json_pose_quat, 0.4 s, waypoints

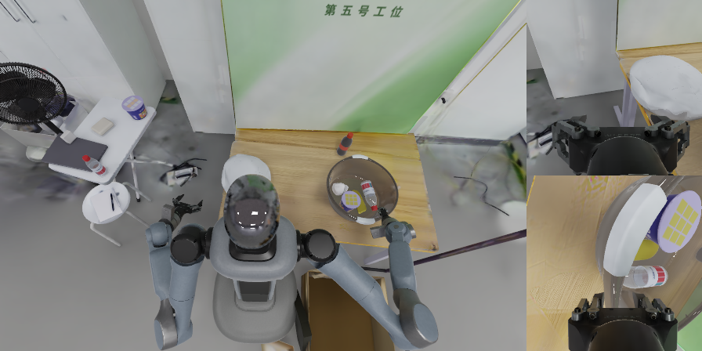R 262 -638 113, 59 -22 -77, 79 37 50, 46. L 305 328 143, 79 -23 -57, -26 -96 2, 103. Camera -176 -24 1310, 47 0 -88, 3 -100 2
{"right": {"position": [0.262, -0.638, 0.113], "rotation": [0.324, 0.556, 0.760, 0.090], "gripper": 0.046}, "left": {"position": [0.305, 0.328, 0.143], "rotation": [0.070, 0.877, -0.114, 0.461], "gripper": 0.103}}

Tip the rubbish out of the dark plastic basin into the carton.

{"right": {"position": [0.260, -0.640, 0.113], "rotation": [0.326, 0.559, 0.757, 0.091], "gripper": 0.000}}
